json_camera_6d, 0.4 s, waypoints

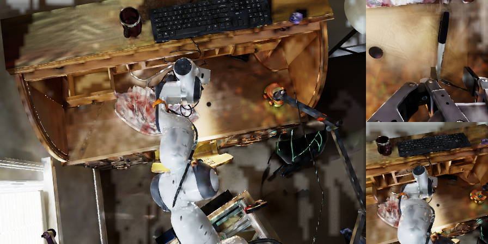R 63 -197 1383, 19 3 98, -56 -82 13, 40. Camera 1385, 0 -22 -98
{"arm": {"position": [0.063, -0.197, 1.383], "rotation": [-0.805, 0.577, 0.137, -0.562, -0.816, 0.132], "gripper": 0.040}}

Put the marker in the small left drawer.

{"arm": {"position": [0.057, -0.191, 1.386], "rotation": [-0.811, 0.575, 0.106, -0.561, -0.816, 0.140], "gripper": 0.040}}
